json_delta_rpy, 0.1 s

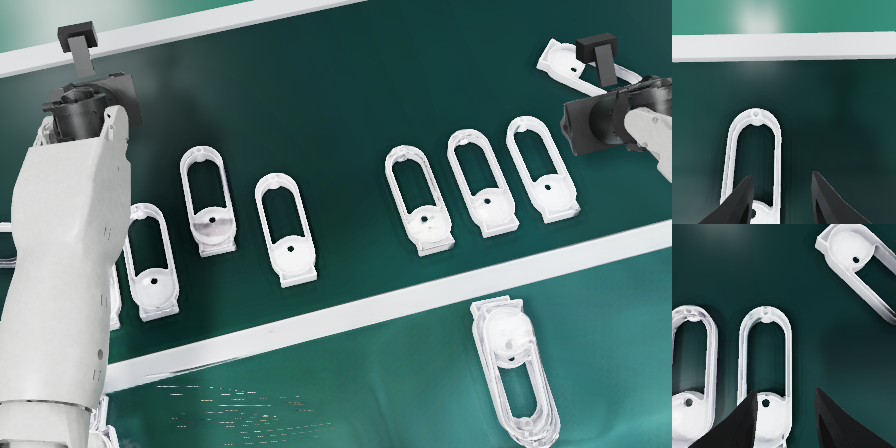R 639 -460 119, 52 0 -85, 1 -100 1, 36. L 844 148 110, 69 0 -72, 0 -100 0, 36. Camera 166 -3 1008, 42 -11 -90, -25 -97 0

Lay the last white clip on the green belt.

{"left": {"position": {"x": -1.1, "y": -0.9, "z": -0.8}, "rotation": {"roll": 0.1, "pitch": 0.1, "yaw": -0.2}}}
